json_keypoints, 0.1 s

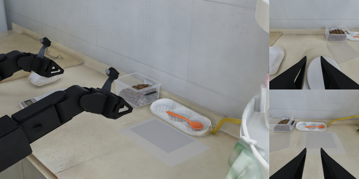R 478 -215 127, 90 -3 -43, -2 -100 3, 40. L 474 217 128, 90 1 -43, 1 -100 1, 39. Camera -137 -1043 621, 57 72 -39, 79 -62 0
{"right": {"points": [369.3, -210.6, 178.5, 478.3, -184.7, 126.2, 476.9, -244.4, 127.9]}, "left": {"points": [366.2, 216.2, 179.5, 474.8, 187.2, 128.0, 474.1, 246.5, 127.3]}}

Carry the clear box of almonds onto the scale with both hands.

{"right": {"points": [403.1, -181.6, 181.3, 508.9, -156.6, 123.4, 508.2, -211.5, 124.5]}, "left": {"points": [399.4, 199.0, 182.7, 505.5, 171.8, 126.4, 505.2, 226.4, 126.1]}}
